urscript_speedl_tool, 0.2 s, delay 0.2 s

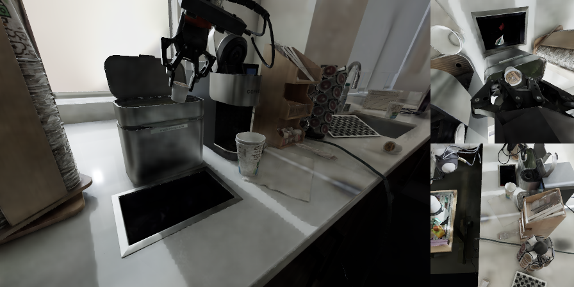R -87 56 478, -26 96 5, -89 -22 -39, 50. Camera 320, 2 42 91, 100 -5 0

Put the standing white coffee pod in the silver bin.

speedl(in_tool([-0.004, 0.001, 0.005, 0.00, 0.02, 0.01]), a=5)
rq_move(228)
